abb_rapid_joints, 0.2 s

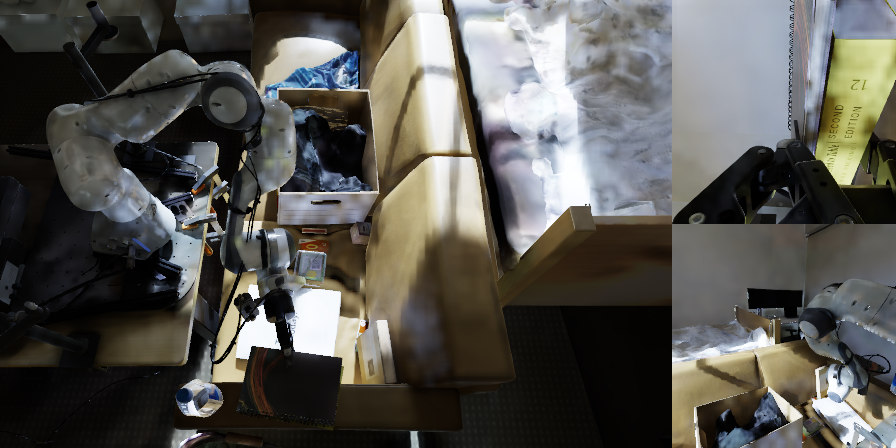R joints 28 67 -35 -129 -98 118 104, 402 -363 -1, 23 -97 4, 2 -4 -100, 37. Camera 508 -536 1063, 1 46 -89, 100 -2 0
MoveAbsJ [27.9,66.8,-35.1,-128.9,-97.9,118.1,104.4], vmax, fine, tool0;
g_MoveTo 37.1;

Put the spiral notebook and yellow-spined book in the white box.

MoveAbsJ [34.6,53.1,-35.9,-138.2,-98.1,120.0,96.4], vmax, fine, tool0;
g_MoveTo 0.0;
